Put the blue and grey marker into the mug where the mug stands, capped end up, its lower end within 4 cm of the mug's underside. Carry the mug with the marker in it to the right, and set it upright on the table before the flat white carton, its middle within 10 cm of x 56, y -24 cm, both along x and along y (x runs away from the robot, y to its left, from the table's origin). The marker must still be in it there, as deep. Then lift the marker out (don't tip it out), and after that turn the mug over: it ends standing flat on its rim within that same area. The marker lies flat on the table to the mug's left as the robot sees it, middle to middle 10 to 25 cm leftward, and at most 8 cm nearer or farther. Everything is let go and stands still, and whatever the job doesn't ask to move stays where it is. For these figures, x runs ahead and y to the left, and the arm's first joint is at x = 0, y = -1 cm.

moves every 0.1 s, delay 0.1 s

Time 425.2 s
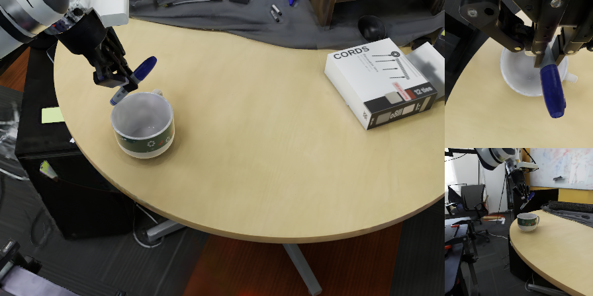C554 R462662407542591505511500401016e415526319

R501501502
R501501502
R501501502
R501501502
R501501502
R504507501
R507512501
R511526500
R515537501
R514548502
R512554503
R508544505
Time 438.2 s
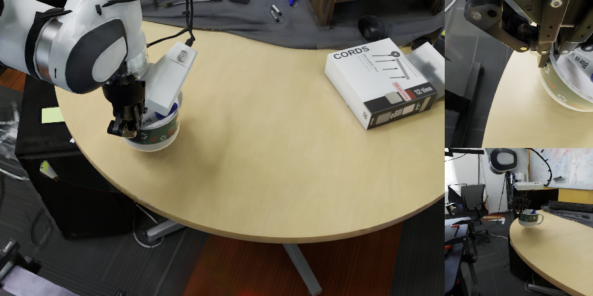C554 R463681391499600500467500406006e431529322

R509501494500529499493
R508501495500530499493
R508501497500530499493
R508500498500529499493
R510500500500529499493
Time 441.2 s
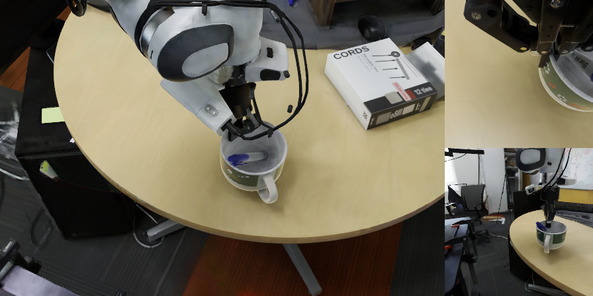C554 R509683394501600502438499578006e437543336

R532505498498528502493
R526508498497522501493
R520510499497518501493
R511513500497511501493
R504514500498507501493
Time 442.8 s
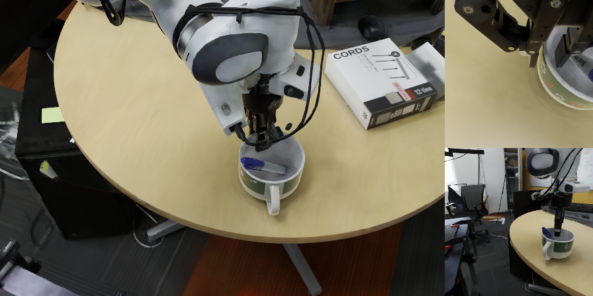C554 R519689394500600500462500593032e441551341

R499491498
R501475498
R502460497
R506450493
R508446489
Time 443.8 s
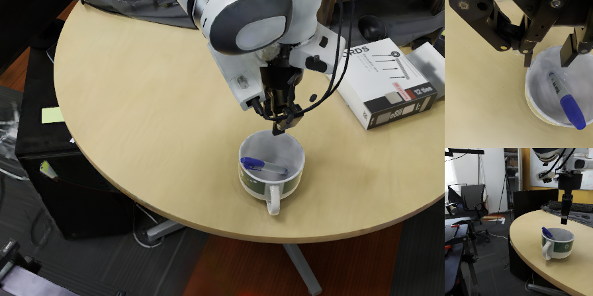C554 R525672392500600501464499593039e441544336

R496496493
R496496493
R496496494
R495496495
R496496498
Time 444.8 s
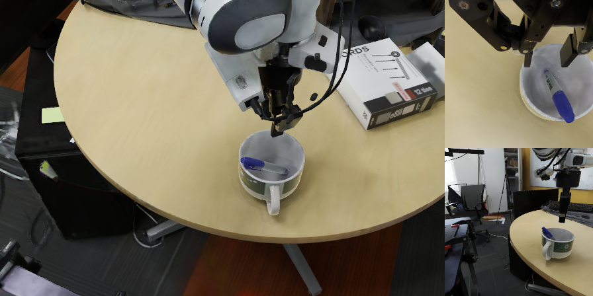C554 R523670389500600499462500593039e440541334

R502502502
R502502501
R503501501
R503501501
R503502501
R502502501
R502502500
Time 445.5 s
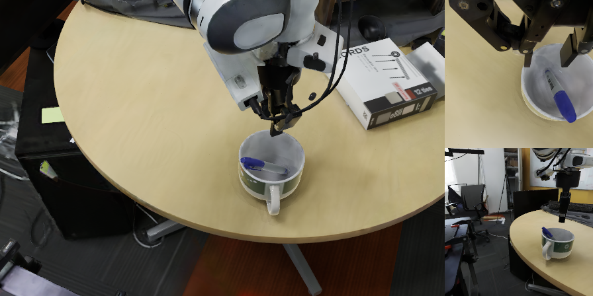C554 R523670390500600500462500593039e440541334

R502502500
R501504495500499500500
R500507490500498500500
R498515482500495500500
R497521475500493500500
R497530476501492501500
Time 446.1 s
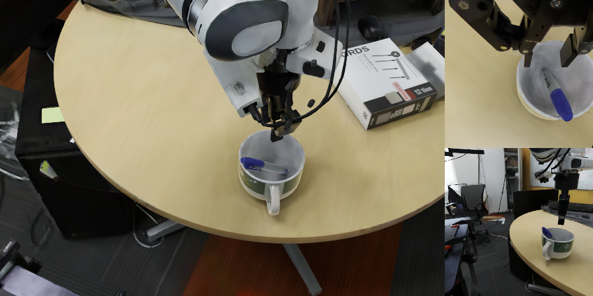C554 R523674386501600499461502592039e441542334

R497536480501492501500
R498537488502494501500
R499536495502496501500
R500529500502498502500
R501522502502498502500
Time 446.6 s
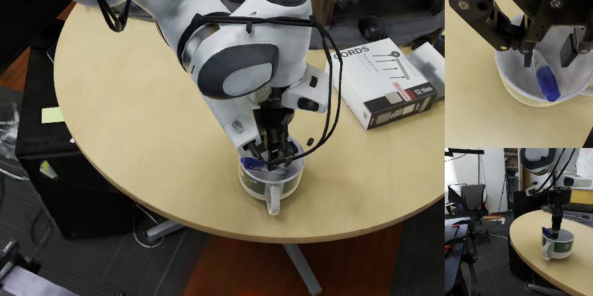C554 R522686380502600497456503590039e443545336

R503514504503498502500
R504509505503498501500
R505505505504499501500
R504502505503499502500
R504501505503499502500
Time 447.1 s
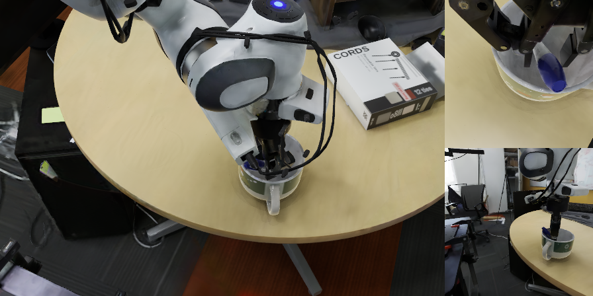C554 R522690380502600497456503590039e445547337

R504501505503499502500
R503502505503499502460
R502502503502499502460
R501502502501499501464
R500501501501499501474
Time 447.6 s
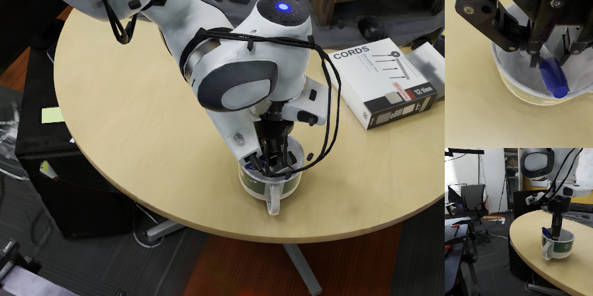C554 R523690381501600499456501590016e445548337

R499501501500499501483
R498501501500499501483
R498501501500500501483
R498501500
R499496500
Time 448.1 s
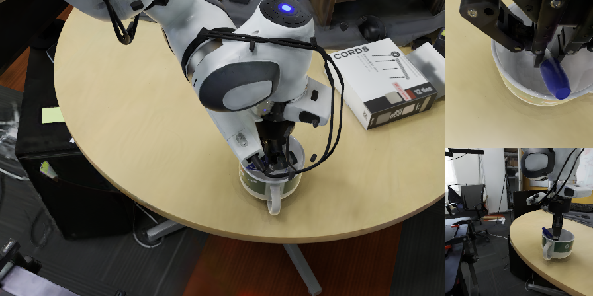C554 R523690382500600500455500589016e446548337

R499492499
R499479499
R500466499
R499450497
R499438495
R497435493
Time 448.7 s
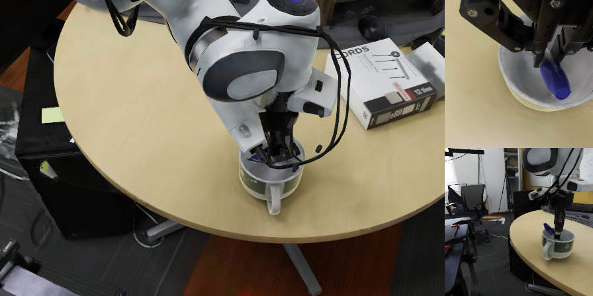C554 R524682383499600501454498589016e445545335

R494437491
R492452489498502499490
R491465488497502499490
R491479487497502499490
R492488487497502499490
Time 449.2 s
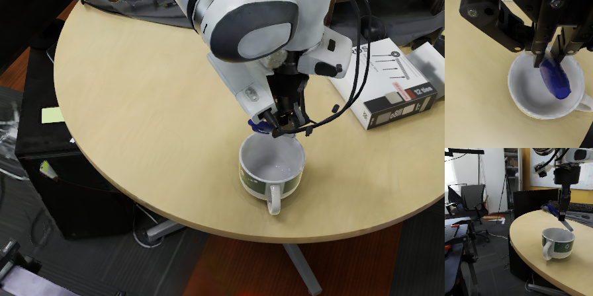C554 R524666385499600503453497588016e441537328

R493493487497503498490
R494494487497503498490
R494493488497503498490
R495492489497502498490
R495493491498502498490
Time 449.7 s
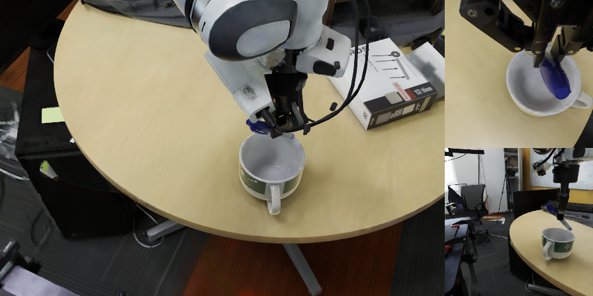C554 R524666383499600501454499589016e441536327

R496494495
R498497497
hold
R502501500
R503502501
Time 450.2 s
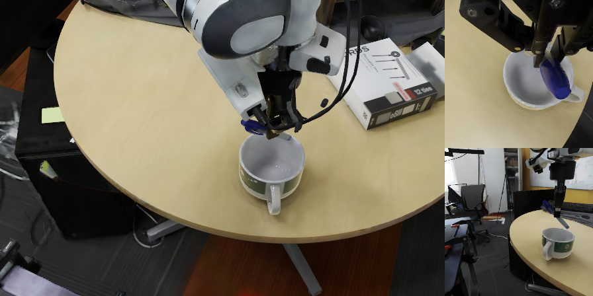C554 R522664381500600500455500589016e439534326

R503502502
R502501502
R502501502
R502502501
R501502501
R501502501
R501502501
R499502502501497501490
R497502504502495501490
R490501507505489501490
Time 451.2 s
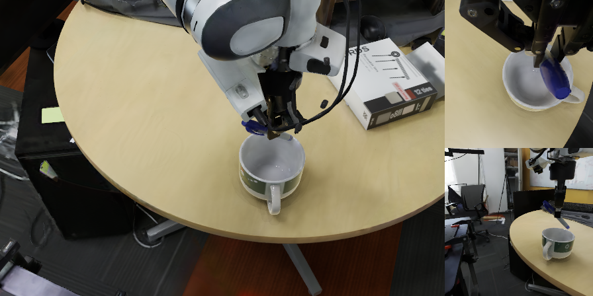C554 R522664381500600500455500589016e439534325

R485501509508484501490
R479502510511480502490
R474501510514479503490
R471501510516477503490
R470501510517476503490
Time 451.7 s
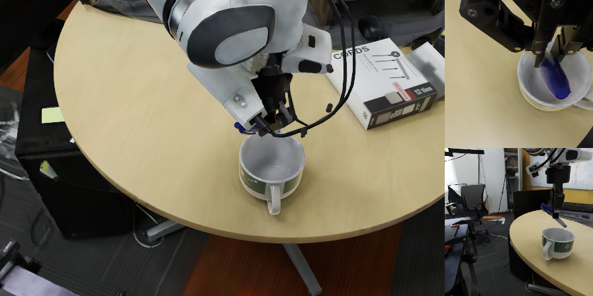C554 R517667386500600509436493577016e440533324

R469504510517476501490
R469506510517476500490
R470509510517476498490
R470512510517476497490
R471513509517476496490
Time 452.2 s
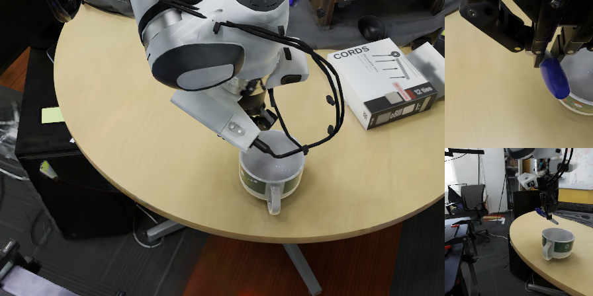C554 R507671390495597525418482555016e442532320

R473513509517476495490
R475514509517477495490
R477515509516477494490
R478517510516478493490
R478519511516478491490
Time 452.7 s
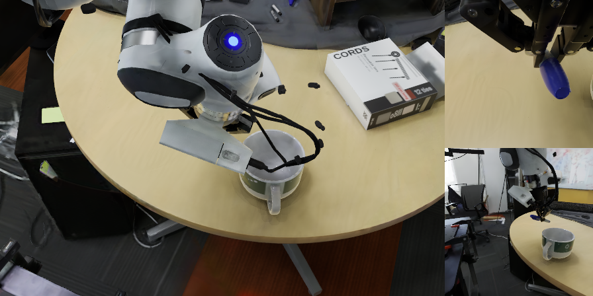C554 R495678395490590543405479522016e447533319

R478520512517479490490
R478521513517479489490
R479521514517480488490
R480520517518480488490
R483523518517482490490
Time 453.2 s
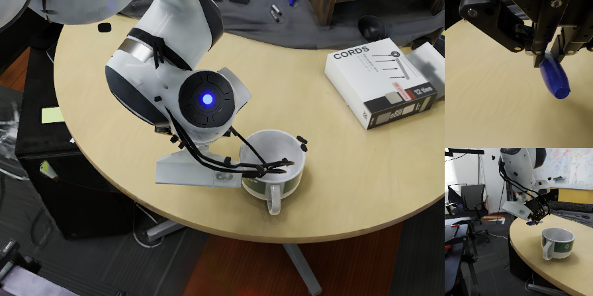C554 R484686398487582555401490492016e452537321

R487525518516484491490
R494529515513489494490
R499532513510493495490
R505529511507497497490e508524521
R508525510505499497490e502521521
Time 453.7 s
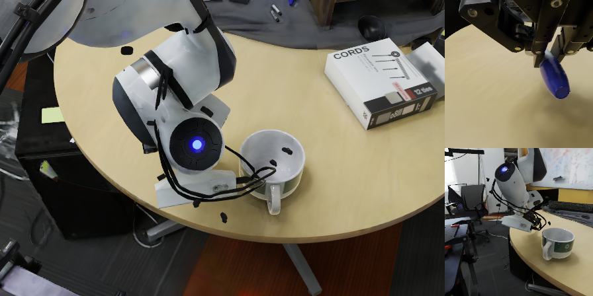C554 R479695400483577562403497477016e456542325

R509517509504500497490
R506510510504501497490
R505504510504501498490
R506501508504501498490e494504508
R507499507504501498490e495502506
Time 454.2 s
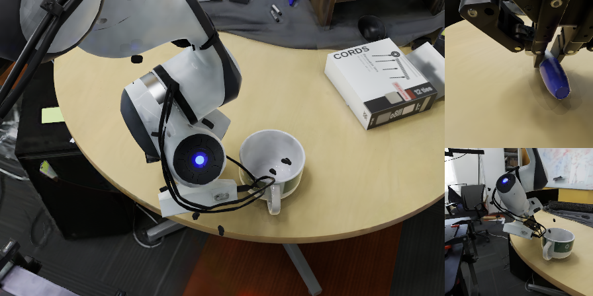C554 R479701401482576563403497476016e457547330

R507499506503501498490
R505499507503501498530
R505500506503501498530
R504500505503501498529
R503501503502500499520e495502506
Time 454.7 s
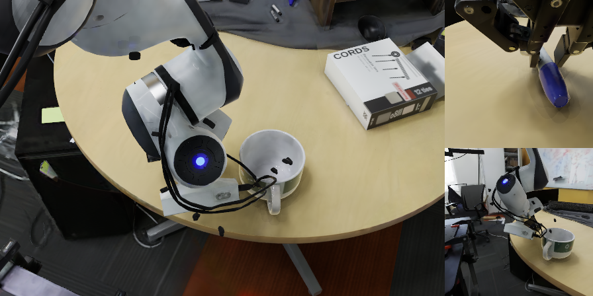C554 R480700402484575564403499477035e455547331

R502498500501500499510e492498504
R500493497
R498482491
R497470484
R504458473502502501500
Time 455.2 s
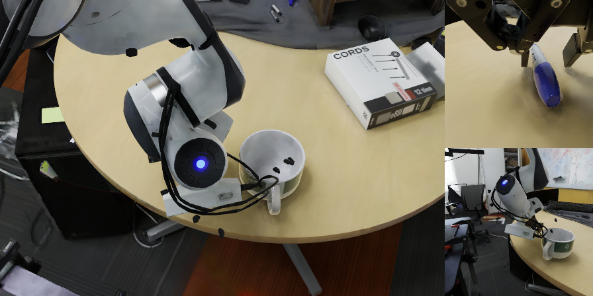C554 R481699402485574565403501476046e453546330

R509449463504503502500e482458464
R518444453506504503500e485456456
R524443446507505503500
R526445443508505504500
R527446443509505505500
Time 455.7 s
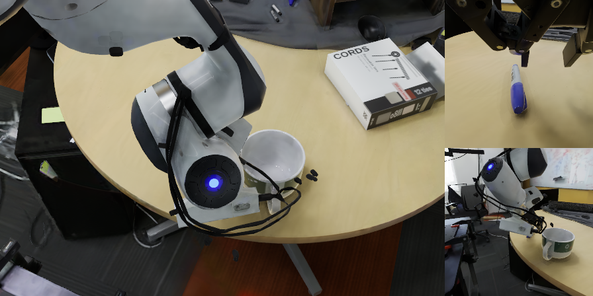C554 R493684389490570571402505482046e451537321

R526454448509505505516
R524463454509505505516
R519471462507504505513
R520483467507504505500
R523492471508504505500
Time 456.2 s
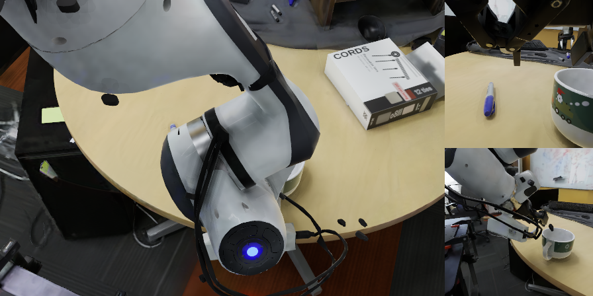C554 R507673374495560580401505491062e454531309

R525498473508504505500
R517502479505501504500
R517507483504500503500
R515509487504499503500e518514505
R515510489504499503500e518515507
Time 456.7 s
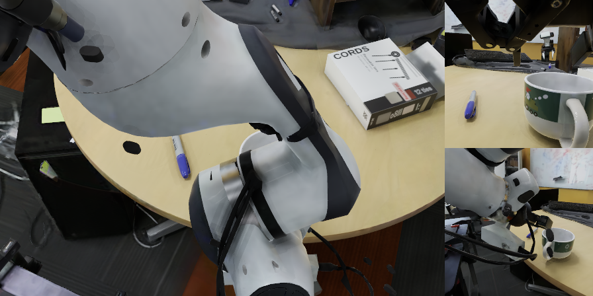C554 R516671367499552585400503498062e459533307

R514511489503499503500
R510511490502499503500
R507509492502499502500
R503507494
R503505494
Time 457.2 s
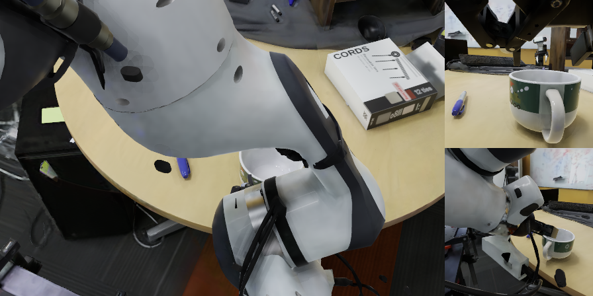C554 R522674364500549587400502499062e463537309

R503504494501499502500
R504504493502500502500
R505504493502500503500
R503505493502500503500e507507502
R501504494e505506503
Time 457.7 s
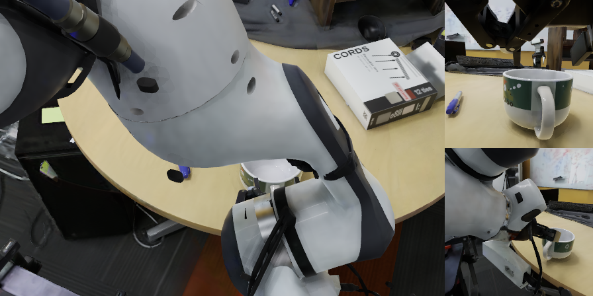C554 R524674363501547588400502500062e465539309

R498504496
R496504498
R495503500
R495503500
R495503500
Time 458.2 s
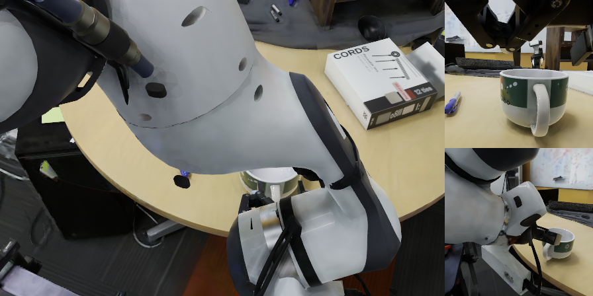C554 R525675362501546589400502500062e466540310

R496502499
R497501499
R498500499
R498499500
R498499500
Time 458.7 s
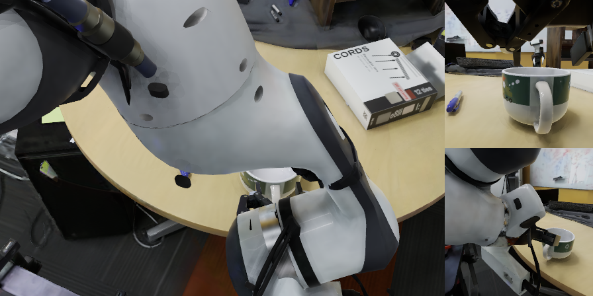C554 R525675362500546589400501500062e466540310

hold
hold
hold
hold
R501498500
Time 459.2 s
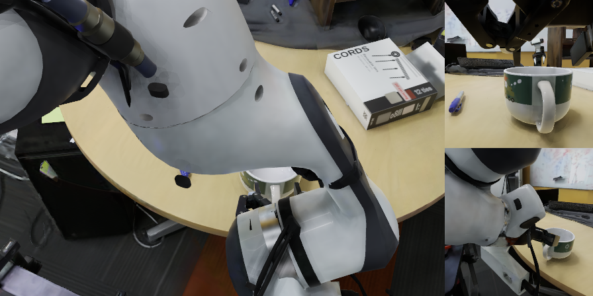C554 R524675362499547588400499499062e467541310

R501498500
R501500500502500499500
R501503500503500499500
R501509500508500500500
R502517500512500499500
R503526500517500499500
R505533500520500498500
R507539501520501497500
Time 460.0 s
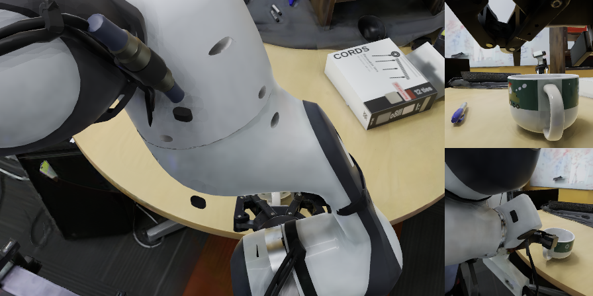C554 R523675363497534594400496498062e471547312

R507544503518500495500
R505545508517499494500
R504541510517498494500
R505534509514499494482
R506527508512499495482e502565519
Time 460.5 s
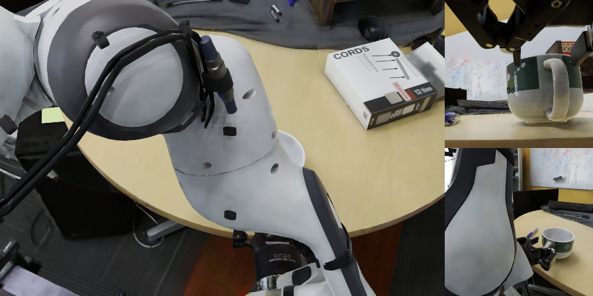C554 R522686365497506600400495498058e477575330

R507518509507500495485e495547518
R507512510504501495495
R506509509501501496500
R506505507500501496500e483521521
R507503503500502497500e485517518
